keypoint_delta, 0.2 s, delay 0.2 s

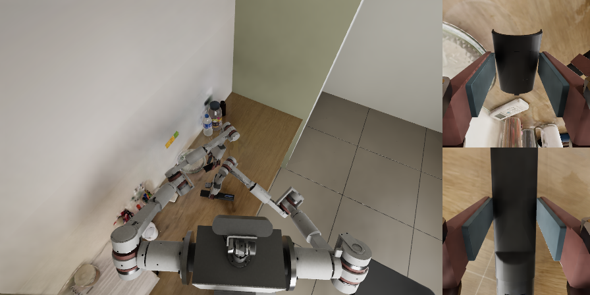R -70 1312 536, -23 97 4, 17 0 99, 40. L -72 1232 682, -29 94 -17, 51 0 -86, 40. Camera 1366, -1 84 55, 100 1 0

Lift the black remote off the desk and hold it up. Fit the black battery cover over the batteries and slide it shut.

R501499501507500540494500462 L500498500479500535521499466
